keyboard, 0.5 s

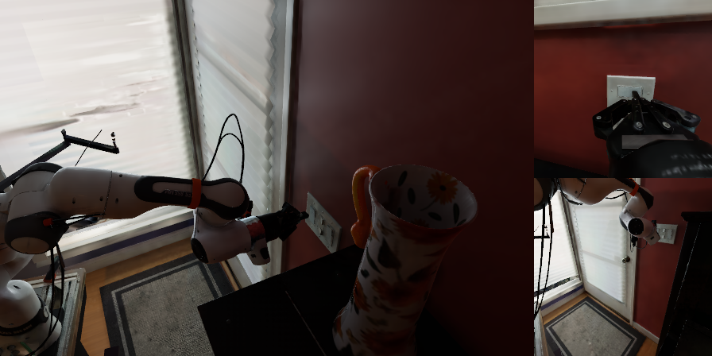R 114 738 793, 81 19 56, 15 -98 11, 0. Camera 1178, 0 60 80, 100 -1 0

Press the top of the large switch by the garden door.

> d10 w5
